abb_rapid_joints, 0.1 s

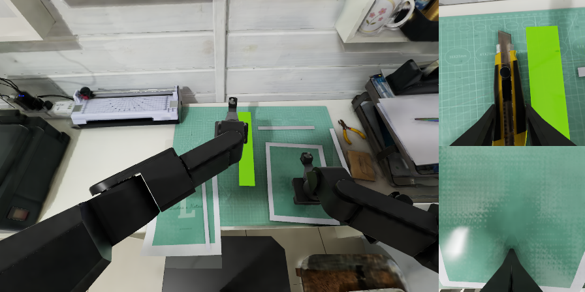R joints -13 40 60 -105 -50 -54 67, 369 -221 17, 1 0 -100, 0 -100 0, 0. L joints 31 -2 -63 67 38 51 -47, 590 -10 35, 52 -3 -86, -6 -100 0, 37. Torso joints 20. Base. Camera 217 26 612, 49 0 -87, 0 -100 -1
T_ROB_R: MoveAbsJ [-12.8,40.0,60.4,-105.3,-49.8,-54.0,66.7], vmax, fine, tool0;
T_ROB_R: g_MoveTo 0.0;
T_ROB_L: MoveAbsJ [30.9,-1.5,-63.0,67.3,37.5,50.6,-46.7], vmax, fine, tool0;
T_ROB_L: g_MoveTo 36.7;
Set_torso [20.0];
Set_base [0.0,0.0,0.0];

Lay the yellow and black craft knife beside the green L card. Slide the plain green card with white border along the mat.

T_ROB_R: MoveAbsJ [-11.6,40.2,60.6,-106.6,-49.3,-54.7,66.3], vmax, fine, tool0;
T_ROB_L: MoveAbsJ [30.7,-1.8,-62.9,67.0,37.7,50.3,-46.7], vmax, fine, tool0;
T_ROB_L: g_MoveTo 0.0;
